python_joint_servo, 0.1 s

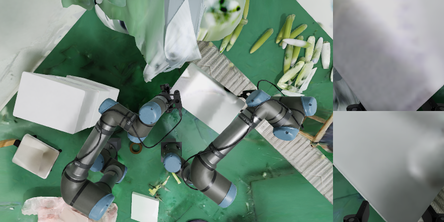R joints -128 -110 -58 -125 115 -143, 403 -587 645, -1 57 -82, 99 14 8, 70. L joints -123 -98 -79 -73 84 45, 445 -234 649, 21 -30 -93, -97 -21 -15, 68. Camera 452 -213 1565, -10 0 -99, 1 -100 0
right.servo_j([-2.232, -1.916, -1.016, -2.181, 2.005, -2.497])
right.gripper.move(0.070)
left.servo_j([-2.148, -1.715, -1.380, -1.270, 1.465, 0.778])
left.gripper.move(0.068)

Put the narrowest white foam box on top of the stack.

right.servo_j([-2.224, -1.901, -1.007, -2.197, 2.014, -2.490])
right.gripper.move(0.061)
left.servo_j([-2.142, -1.701, -1.370, -1.284, 1.455, 0.787])
left.gripper.move(0.059)
